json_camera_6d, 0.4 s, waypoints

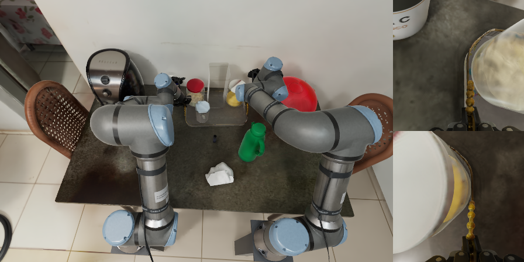R 291 -165 1220, -17 43 89, 98 6 16, 9. L -68 -151 1255, 29 26 92, 95 -19 -24, 9. Camera 1035, 0 -52 -85
{"right": {"position": [0.291, -0.165, 1.220], "rotation": [-0.014, -0.900, 0.435, 0.985, 0.063, 0.163], "gripper": 0.009}, "left": {"position": [-0.068, -0.151, 1.255], "rotation": [-0.113, -0.948, 0.299, 0.951, -0.191, -0.245], "gripper": 0.009}}

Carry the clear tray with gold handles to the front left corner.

{"right": {"position": [0.290, -0.177, 1.201], "rotation": [-0.026, -0.902, 0.431, 0.984, 0.052, 0.168], "gripper": 0.000}, "left": {"position": [-0.067, -0.164, 1.238], "rotation": [-0.124, -0.948, 0.294, 0.950, -0.199, -0.240], "gripper": 0.000}}
